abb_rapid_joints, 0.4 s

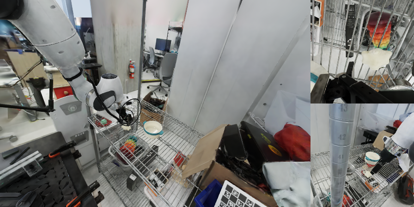R joints 5 37 6 -119 -6 170 -6, 628 132 79, 23 8 -97, -35 94 0, 88. Camera 318 -395 587, 65 58 -49, 71 -69 12
MoveAbsJ [4.6,37.4,6.0,-118.6,-5.8,170.5,-5.9], vmax, fine, tool0;
g_MoveTo 88.2;

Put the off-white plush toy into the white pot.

MoveAbsJ [4.1,37.5,6.5,-118.3,-4.8,170.9,-7.3], vmax, fine, tool0;
